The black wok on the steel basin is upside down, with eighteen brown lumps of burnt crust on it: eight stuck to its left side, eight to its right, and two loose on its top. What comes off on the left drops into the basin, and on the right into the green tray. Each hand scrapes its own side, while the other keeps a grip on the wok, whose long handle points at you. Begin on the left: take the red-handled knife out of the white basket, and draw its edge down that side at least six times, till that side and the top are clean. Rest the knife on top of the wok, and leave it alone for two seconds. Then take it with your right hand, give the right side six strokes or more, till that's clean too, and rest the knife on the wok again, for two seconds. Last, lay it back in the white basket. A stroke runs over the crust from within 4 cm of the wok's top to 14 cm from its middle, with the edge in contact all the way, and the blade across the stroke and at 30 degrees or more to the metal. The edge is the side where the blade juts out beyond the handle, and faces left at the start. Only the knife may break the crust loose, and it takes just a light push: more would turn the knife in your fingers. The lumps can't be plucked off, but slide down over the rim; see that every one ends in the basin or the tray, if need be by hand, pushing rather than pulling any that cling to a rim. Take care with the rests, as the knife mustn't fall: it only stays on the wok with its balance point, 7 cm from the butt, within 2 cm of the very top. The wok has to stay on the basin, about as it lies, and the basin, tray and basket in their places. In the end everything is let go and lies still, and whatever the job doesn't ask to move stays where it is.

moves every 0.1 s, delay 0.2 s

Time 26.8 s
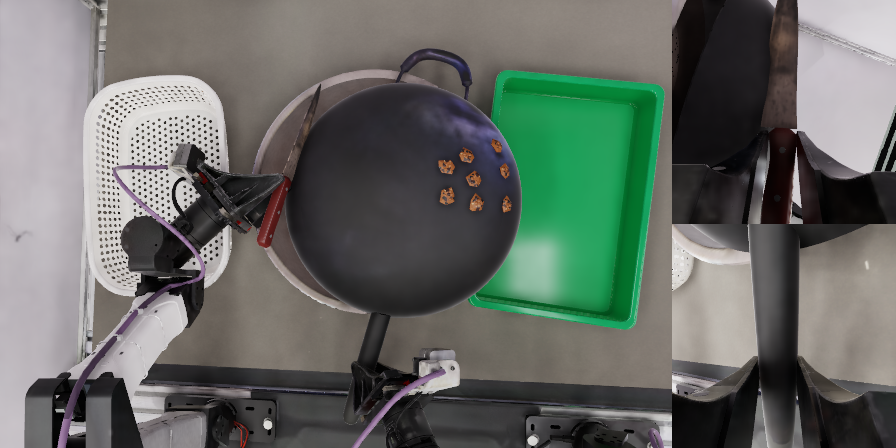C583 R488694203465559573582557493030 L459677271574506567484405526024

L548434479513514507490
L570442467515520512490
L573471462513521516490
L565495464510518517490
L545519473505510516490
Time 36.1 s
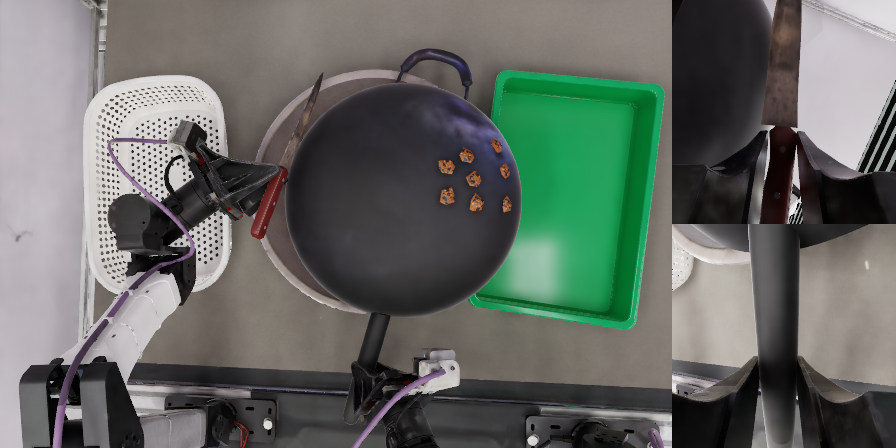C583 R488694203465559573582557493030 L460668273582501557485404524024

L533477495506495532490
L523501507503488544490
L519515510502484551490
L518521506502483556490
L517520501504483559490
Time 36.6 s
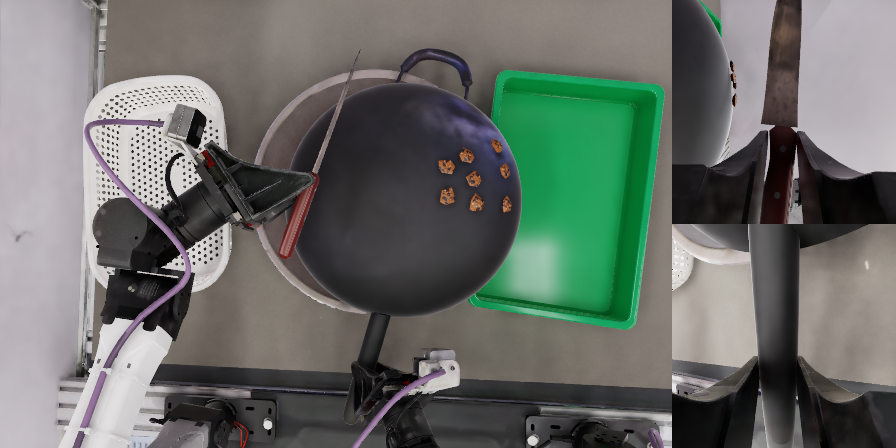C583 R488694203465559573582557493030 L476645269581509557510401502024

L510517500506483560490
L504517503507482561490
L501520506506481562490
L498521507506480563490
L494517506507480560490
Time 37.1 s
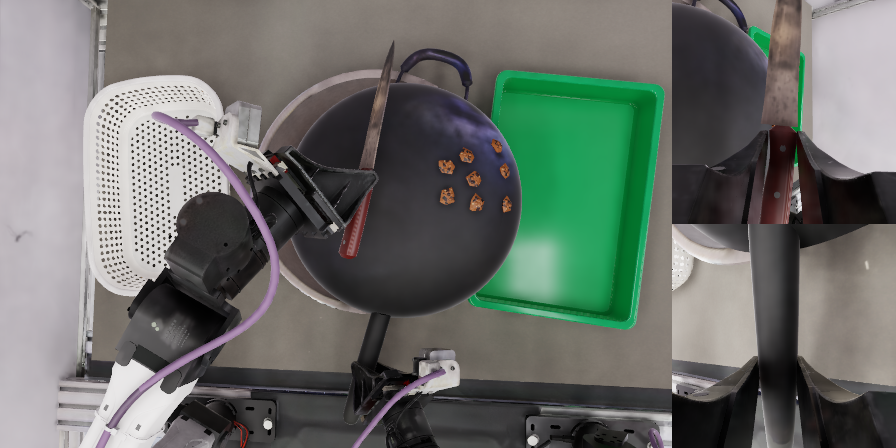C583 R488694203465559573582557493030 L491643269556543571566426493024

L489511505508481557490
L487507505507483547490
L487505505506485539490
L488506503504488527490
L490506502502490519490
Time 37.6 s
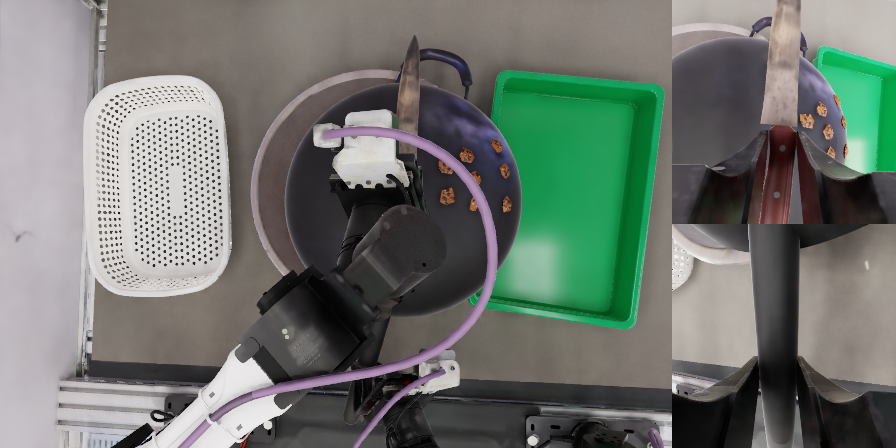C583 R488694203465559573582557493030 L502647270515555582597477497024

L487502500501493512490
L486496500501494508490
L484494499501495505490
L485493498500496505490
L487494498500496504490
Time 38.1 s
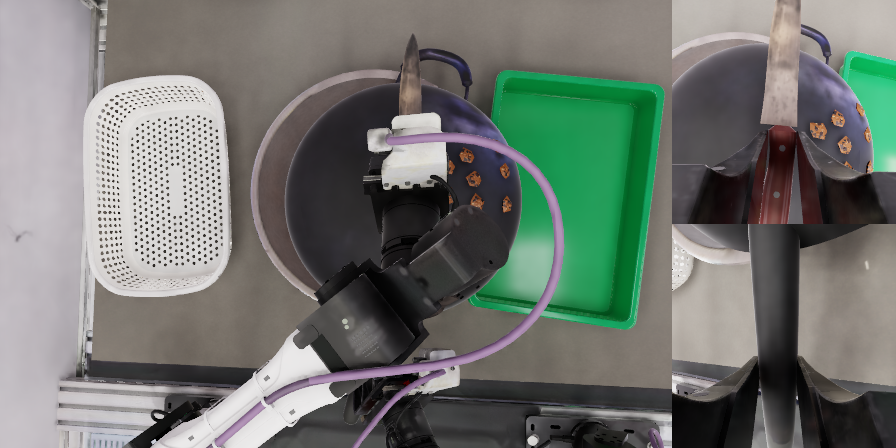C583 R488694203465559573582557493030 L504650271502554584600493503024

L487494498500497504490
L489495498500497503490
L491499498499498503490
L494499499
L497498500
